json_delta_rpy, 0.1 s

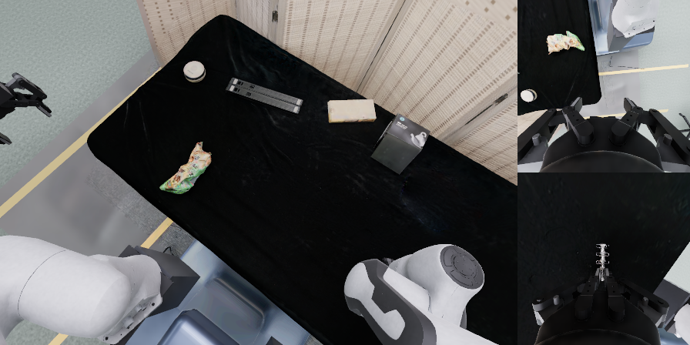R 374 -277 33, -12 -4 -99, -89 -43 13, 10. L 157 553 314, 0 0 -100, -99 14 0, 85. Camera 207 -15 821, 29 21 -93, 60 -80 0

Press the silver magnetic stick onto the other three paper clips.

{"right": {"grip": 0.00}}
